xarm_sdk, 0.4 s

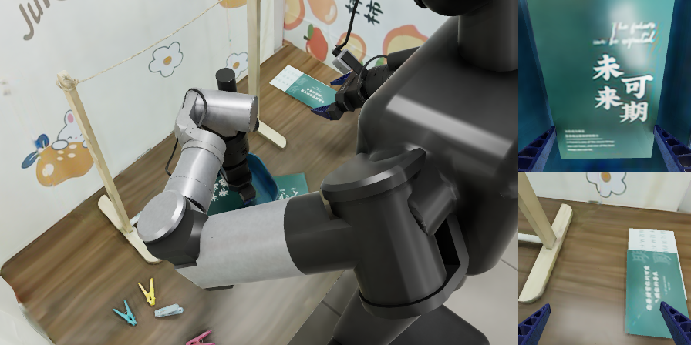R 338 -223 106, 79 11 -60, 15 -99 2, 103. L 346 98 63, 1 -2 -100, 94 -35 2, 93. Camera -40 459 929, 36 -41 -84, -76 -65 0
right.set_servo_cartesian([337.9, -223.1, 106.1, 178.5, -53.4, 10.1])
right.set_gripper_position(850)
left.set_servo_cartesian([346.0, 98.1, 63.1, 179.1, 1.0, 69.6])
left.set_gripper_position(761)

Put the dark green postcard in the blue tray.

left.set_servo_cartesian([343.1, 100.8, 19.7, 179.7, 0.7, 69.8])
left.set_gripper_position(846)
